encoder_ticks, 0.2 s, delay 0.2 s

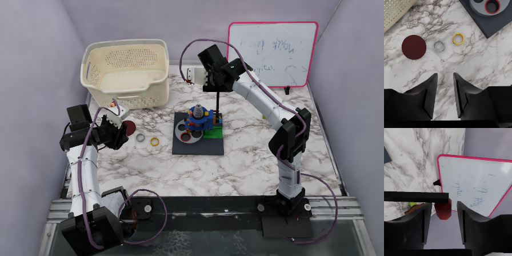R joints 38 117 119 -58 25 -58, 446 -86 239, 64 -2 -77, 77 -3 64, 44. L joints 17 55 49 -51 39 45, 234 298 175, 59 -45 -67, -61 -80 0, 29. Camera -168 55 940, 49 -1 -87, -1 -100 1
2483,3374,3401,1384,2327,1384,44,2247,2677,2611,1462,2488,2557,29

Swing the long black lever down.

2483,3374,3401,1387,2327,1382,0,2247,2677,2611,1462,2488,2557,29
